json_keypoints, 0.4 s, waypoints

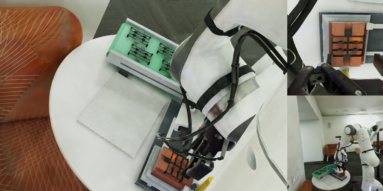R 284 -300 91, 4 -2 -100, 78 -63 4, 72. Camera 0 197 702, 52 -50 -69, -30 -86 40
{"arm": {"points": [279.0, -297.7, 210.5, 248.5, -270.7, 88.6, 320.3, -328.5, 92.7]}}

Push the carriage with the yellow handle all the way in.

{"arm": {"points": [198.6, -313.8, 226.5, 208.8, -292.3, 107.8, 233.8, -313.2, 110.7]}}
